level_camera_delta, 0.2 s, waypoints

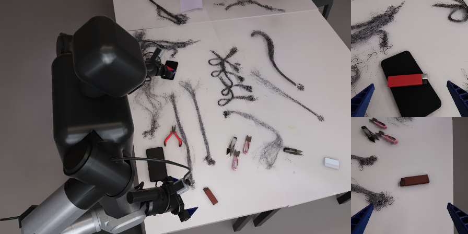R 55 1053 332, 73 59 35, 42 2 -91, 103. L -48 1101 1047, 52 53 67, 79 0 -61, 103. Camera 1165, 0 84 55, 100 0 0

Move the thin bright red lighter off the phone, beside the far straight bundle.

L501503505500499499500
